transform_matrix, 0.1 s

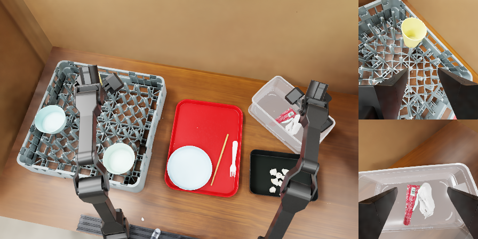R 579 -381 157, 50 -33 -80, -64 -77 -8, 86. L 466 419 220, 53 23 -81, 68 -69 25, 50. Camera 22 31 1158, 38 7 -92, 19 -98 0
right matrix: 0.592 -0.636 0.495 0.579 -0.550 -0.768 -0.328 -0.381 0.589 -0.078 -0.804 0.157; gripper: 0.086
left matrix: 0.508 0.677 0.533 0.466 0.681 -0.694 0.233 0.419 0.527 0.245 -0.813 0.220; gripper: 0.050

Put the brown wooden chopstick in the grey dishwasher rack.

right matrix: 0.592 -0.636 0.496 0.579 -0.550 -0.768 -0.329 -0.381 0.589 -0.078 -0.804 0.158
left matrix: 0.682 0.546 0.487 0.494 0.573 -0.812 0.107 0.309 0.454 0.206 -0.867 0.187
